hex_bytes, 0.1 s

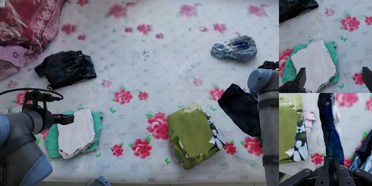R 562 709 353, 0 100 1, 93 0 36, 10. L -318 632 239, 5 88 47, 99 0 -10, 87. Camera 1062, 0 88 48, 100 0 0

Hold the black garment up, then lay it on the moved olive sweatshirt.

7E981F7BB800800800FFF80080080080080080000B
